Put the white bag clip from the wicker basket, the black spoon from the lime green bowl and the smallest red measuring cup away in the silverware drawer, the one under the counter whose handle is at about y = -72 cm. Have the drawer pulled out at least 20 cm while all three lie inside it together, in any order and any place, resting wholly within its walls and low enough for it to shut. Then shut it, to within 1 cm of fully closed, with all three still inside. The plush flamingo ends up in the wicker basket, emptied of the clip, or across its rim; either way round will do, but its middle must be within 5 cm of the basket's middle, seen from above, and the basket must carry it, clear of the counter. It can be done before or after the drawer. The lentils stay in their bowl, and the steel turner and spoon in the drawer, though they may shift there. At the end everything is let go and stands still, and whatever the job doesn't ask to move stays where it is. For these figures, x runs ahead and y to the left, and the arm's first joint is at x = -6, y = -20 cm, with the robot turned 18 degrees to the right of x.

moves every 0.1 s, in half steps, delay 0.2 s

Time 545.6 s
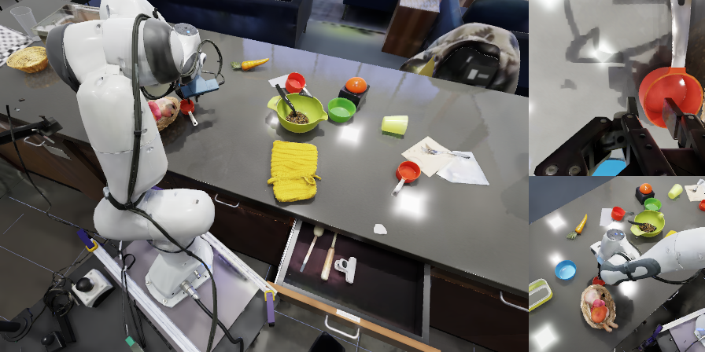C557 R425685470481596519412491454031e439562357

R493528517
R491528517
R491530517
R491524517
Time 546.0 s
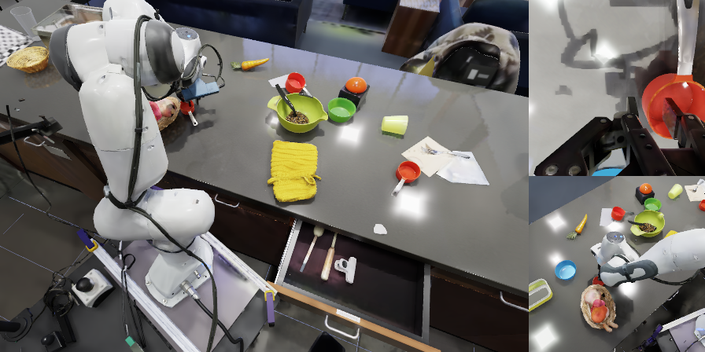C557 R425688470481596519412492454031e438563359

R493518517
R493514517
R493510517
R494508515
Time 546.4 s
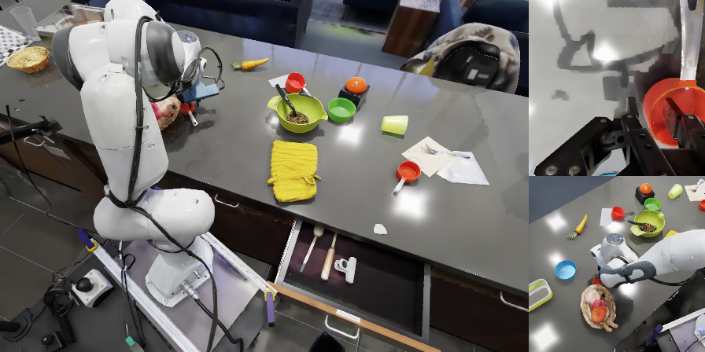C557 R424689471481596519412492454031e438564360

R496508514
R501504508
R503502505
hold
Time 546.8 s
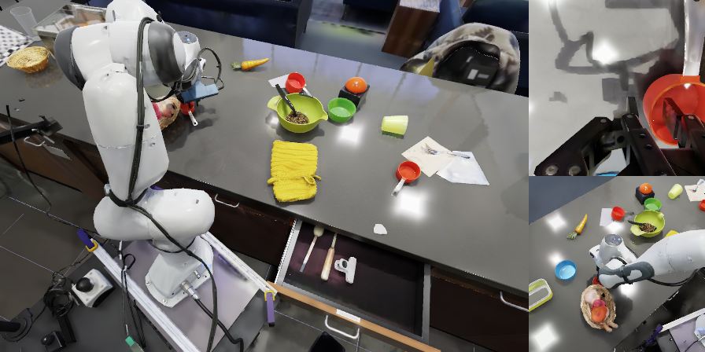C557 R423691472481596519412492453031e438565361

hold
R498498498
R496498497
R497498495
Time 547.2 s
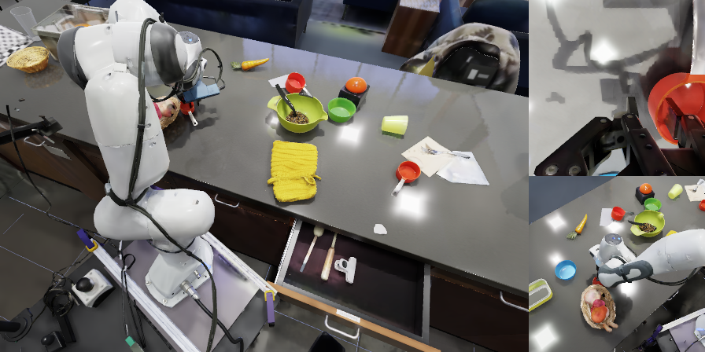C557 R424691473481596519412492453031e438565362

R499498496
hold
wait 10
R501498496500502500468
R501498496500502500468
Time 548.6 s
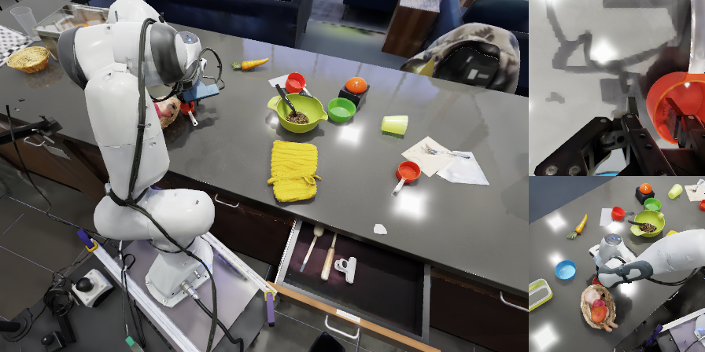C557 R424691473480596519412492453031e438565362

R500498498500500500471
R500500498500500500481
R500500500500500500491
R500500500500500500495
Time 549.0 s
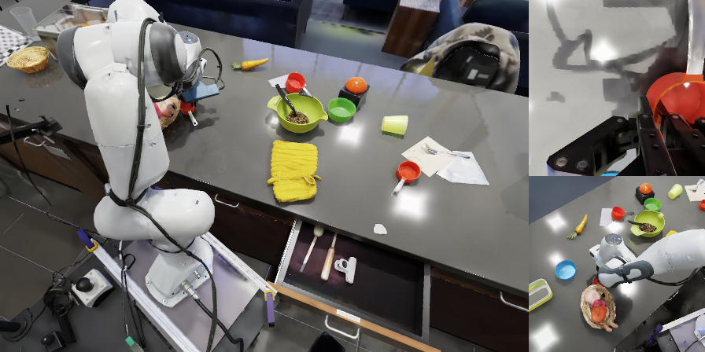C557 R424691472480596519412491453004e438565362

R502500502500500500495
R500500502500500500495
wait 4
R509496508
R516492515
R521486520
R523480522
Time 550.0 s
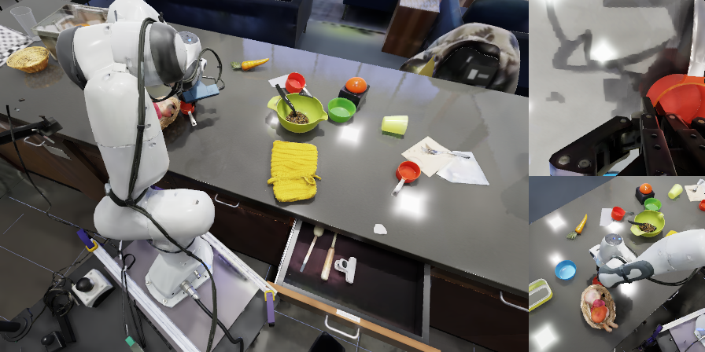C557 R424690472480596519412492453004e439565361

R518468517
R512460512
R507432507
R506410503
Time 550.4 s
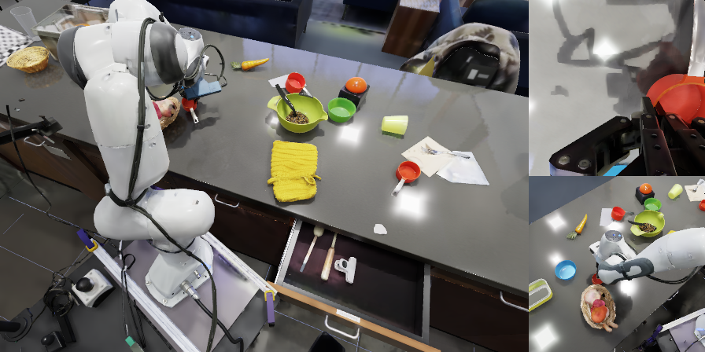C557 R426687475480596520412492454004e439564360

R506380501
R507362497
R507352497
R507350495
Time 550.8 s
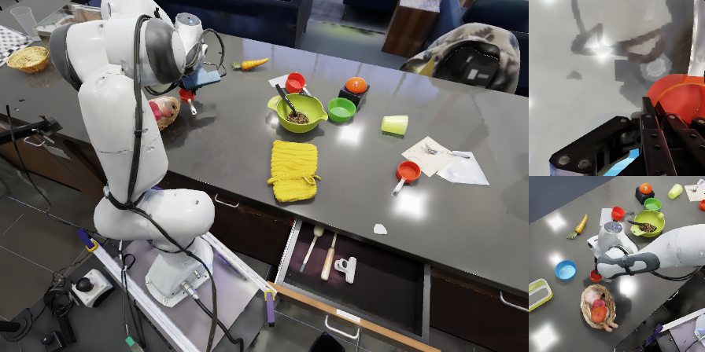C557 R426672476479596520412491453004e440560355

R509396495497500495495
R509444497497502495495
R510488500495502493496
R510510502495502493496
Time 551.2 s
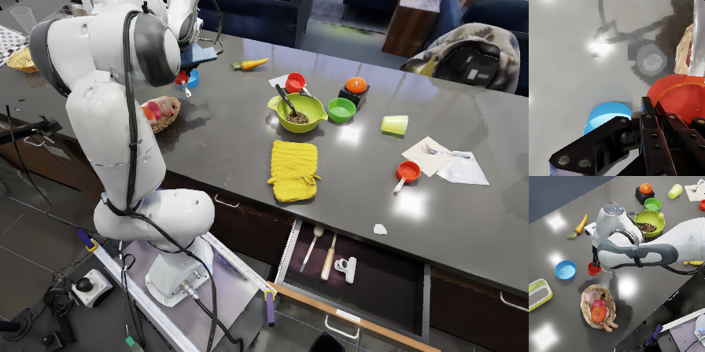C557 R426652475478595521413490452004e440556348

R510516504495500493495
R509514506495500495496
R507512507
R505506509
